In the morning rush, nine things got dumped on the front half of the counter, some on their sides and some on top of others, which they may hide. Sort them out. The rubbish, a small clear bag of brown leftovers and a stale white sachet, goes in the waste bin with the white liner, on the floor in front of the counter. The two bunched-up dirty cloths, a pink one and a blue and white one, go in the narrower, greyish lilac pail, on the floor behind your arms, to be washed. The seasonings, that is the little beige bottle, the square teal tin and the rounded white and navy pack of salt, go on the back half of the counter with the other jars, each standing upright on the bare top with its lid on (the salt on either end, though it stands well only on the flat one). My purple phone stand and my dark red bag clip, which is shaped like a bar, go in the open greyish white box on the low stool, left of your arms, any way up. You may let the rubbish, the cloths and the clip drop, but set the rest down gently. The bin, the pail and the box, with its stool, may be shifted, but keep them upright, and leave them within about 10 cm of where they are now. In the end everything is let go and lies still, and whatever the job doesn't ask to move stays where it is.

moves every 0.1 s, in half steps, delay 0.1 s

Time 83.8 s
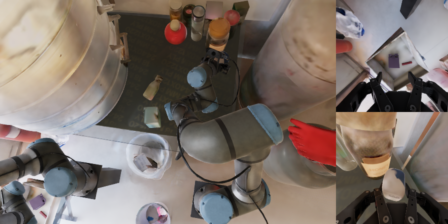C577 R553780376545570555585485449062 L287824199493600494563500423079

R500506500
R499508498
R499508498
R500500500
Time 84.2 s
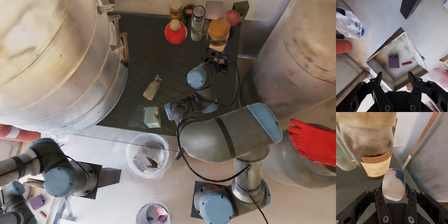C577 R553780376545570555585485449062 L287824199493600494563500423079

hold
hold
hold
hold
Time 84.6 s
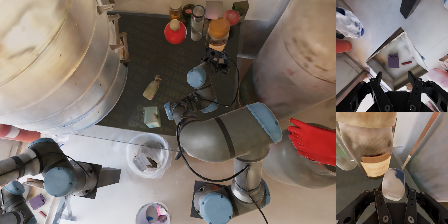C577 R553780376546570555584485449062 L287824199493600494563500423079

R500498500500500500526
R500496500500500500526
R500496500501500502526
R500498500501500502519
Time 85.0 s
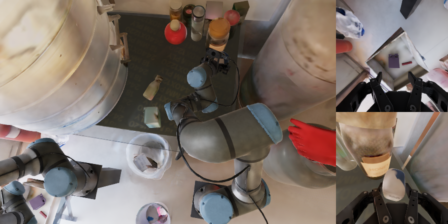C577 R553780376545570555585485449075 L287824199493600494563500423079

R488458486502500499507
R476416470
R466384459
R466386459
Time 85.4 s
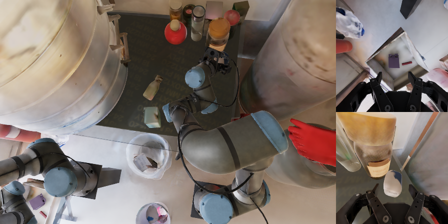C577 R550771373546570555585485449088 L287824199493600494563500423079

R465412462496498513500
R464436464490496525500
R466460468487496533500
R470464471487496533500
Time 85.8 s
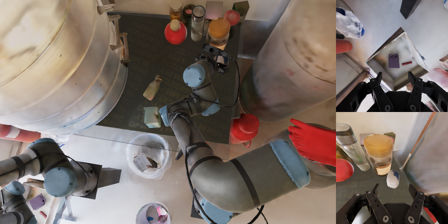C577 R543756366538576553587492451088 L287824199493600494563500423079

R472470471487496533500
R471470474487496533500
R483482484493498521500
R493492495497498508500
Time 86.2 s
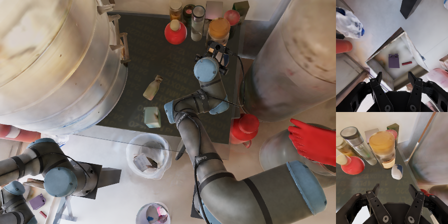C577 R538750361520586547588506453088 L287824199493600494563500423079

hold
hold
hold
R496504496499502503500
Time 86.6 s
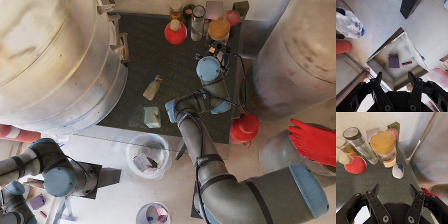C577 R538749360518587547588507454088 L287824199493600494563500423079

R483514488497506513500
R465528475495512525500
R447542462492518538500
R433548446488522548500
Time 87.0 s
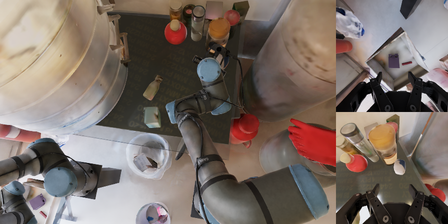C577 R532754356509590543584517448088 L287824199493600494563500423079

R418550434482528558500
R408546423476532564500
R402540412470536564500
R400530403463536565500
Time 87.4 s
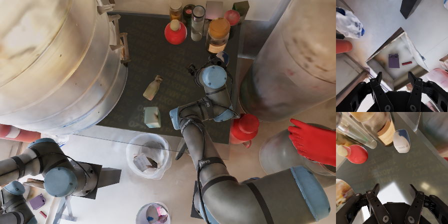C577 R518762345484593533565535432088 L287824199493600494563500423079

R400516398459538565500
R403502396454536565500
R412490396452534560500
R421480401449530555500
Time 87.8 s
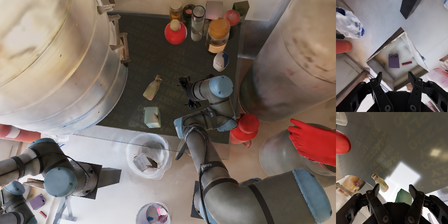C577 R498764324448584514527531409088 L287824199493600494563500423079

R434472408450526547500
R446468420455522540500
R460468433462518532500
R471472452470512524500
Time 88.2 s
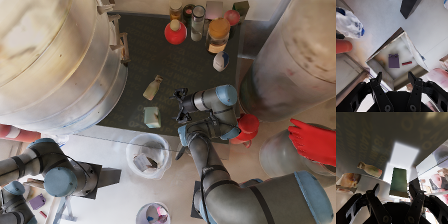C577 R488760310430571501509510401088 L287824199493600494563500423079

R483482470481506516500
R494492487492502506500
hold
hold
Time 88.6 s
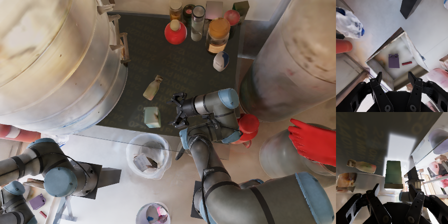C577 R485757305424564497504500400088 L287824199493600494563500423079

hold
hold
R489506501
R479514499501502502500
R479516499
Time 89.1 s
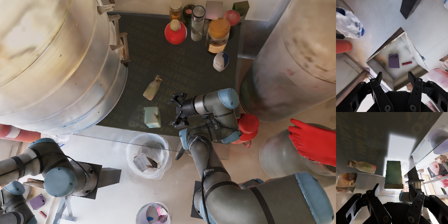C577 R484757305424564497504500400088 L287824199493600494563500423079

R482518496
R481518498
R476524496
R475524499
